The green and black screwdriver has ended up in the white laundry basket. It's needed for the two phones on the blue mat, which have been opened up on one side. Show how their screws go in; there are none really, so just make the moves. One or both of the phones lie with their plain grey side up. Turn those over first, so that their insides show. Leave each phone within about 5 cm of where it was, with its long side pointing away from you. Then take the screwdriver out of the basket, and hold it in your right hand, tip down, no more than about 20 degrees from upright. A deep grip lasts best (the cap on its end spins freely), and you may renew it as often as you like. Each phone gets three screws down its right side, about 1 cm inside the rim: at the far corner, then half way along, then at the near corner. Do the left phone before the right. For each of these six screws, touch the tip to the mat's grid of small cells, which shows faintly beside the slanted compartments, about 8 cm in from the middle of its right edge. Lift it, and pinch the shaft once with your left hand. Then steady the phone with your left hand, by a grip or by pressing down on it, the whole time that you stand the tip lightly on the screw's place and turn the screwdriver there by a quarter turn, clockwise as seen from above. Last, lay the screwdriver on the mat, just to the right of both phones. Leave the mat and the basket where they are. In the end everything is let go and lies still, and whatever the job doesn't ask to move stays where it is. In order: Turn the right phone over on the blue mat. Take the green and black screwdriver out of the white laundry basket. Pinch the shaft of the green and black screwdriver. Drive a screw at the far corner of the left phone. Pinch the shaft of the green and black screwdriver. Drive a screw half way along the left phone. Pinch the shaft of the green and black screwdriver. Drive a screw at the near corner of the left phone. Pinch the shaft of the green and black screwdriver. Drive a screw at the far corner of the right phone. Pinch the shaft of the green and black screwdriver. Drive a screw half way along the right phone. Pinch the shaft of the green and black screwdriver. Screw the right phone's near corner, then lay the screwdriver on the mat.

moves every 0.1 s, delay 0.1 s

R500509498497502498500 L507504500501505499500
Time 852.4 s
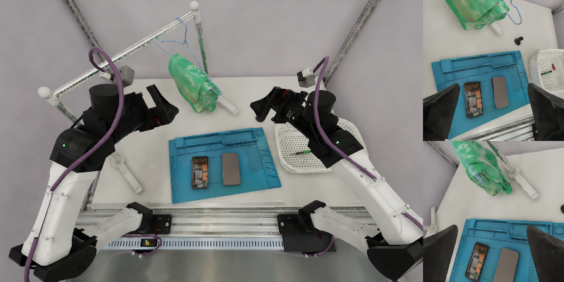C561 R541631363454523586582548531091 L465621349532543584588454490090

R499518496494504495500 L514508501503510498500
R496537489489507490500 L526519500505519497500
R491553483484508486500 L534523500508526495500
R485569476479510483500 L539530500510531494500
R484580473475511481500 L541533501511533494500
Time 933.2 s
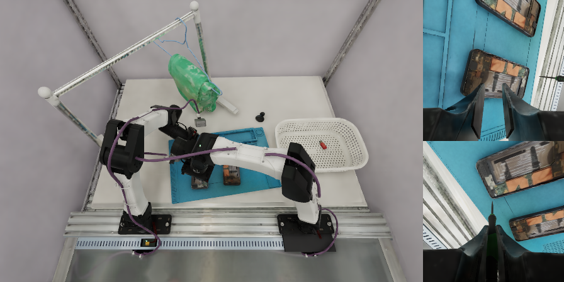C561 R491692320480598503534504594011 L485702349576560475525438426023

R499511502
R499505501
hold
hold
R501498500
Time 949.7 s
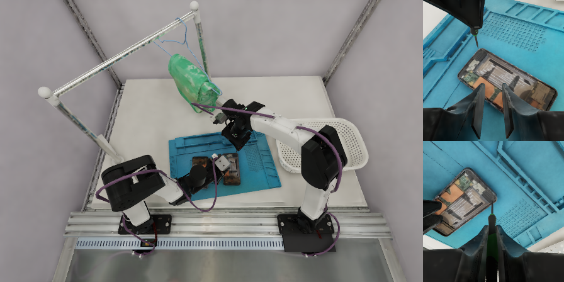C561 R526695356482597515564500577011 L516704340574525562561510422023

L497520498497500505500
L497517498497501504500
L497514498498500503500
R501505499498500499490 L497513498498500504500
R501510498497500498490 L497516497497501505500
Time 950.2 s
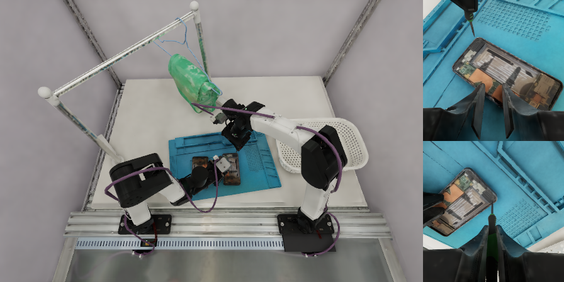C561 R526695356482597515564500577011 L515708340574528561561511422023

R501514498496500497490 L496516497497500505500
R502518497495500496490 L495515497497500506500
R502520497494500496490 L496515496496501506500
R502519497495500496490 L495516497496500506500
R502514497496500497490 L495515497496500506500
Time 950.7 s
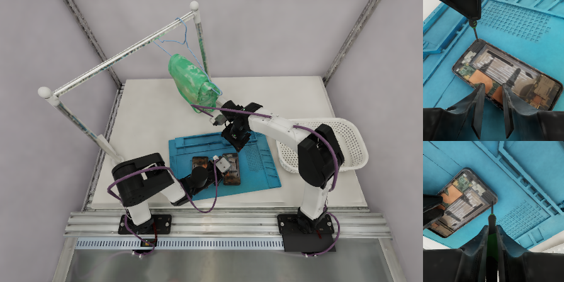C561 R526698356484598512564501577011 L515708340574528561561511422023

R501510498497500498490 L495515496496501506500
R501510498497500498490 L495515497496500506500
R501510498497500498490 L495515496496500506500
R501510498497500498490 L496515496497501506500
R501510498497500498490 L495514497497500506500
R503510500498522497490 L495513497497500506500
R505510502500545496490 L496513497498501506500
R507510499499568495490 L495513497498501506500
R509510496498582495490 L495514498498501506500
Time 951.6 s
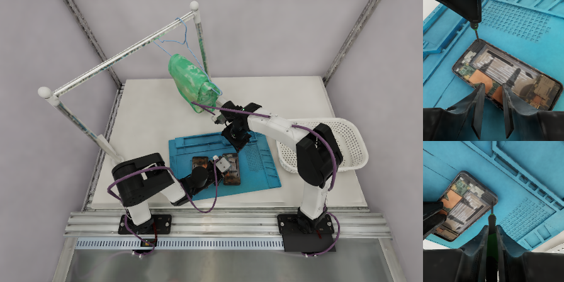C561 R526698356488598516582501558011 L515708340574528562561510422023

R508510496499586496490 L495514497498501506500
R508510496499587497490 L496514496498501506500
R509510496500586497490 L496514496498501506500
R510510496500585498490 L495514497498501506500
R510510496499577498490 L495514497498501507500
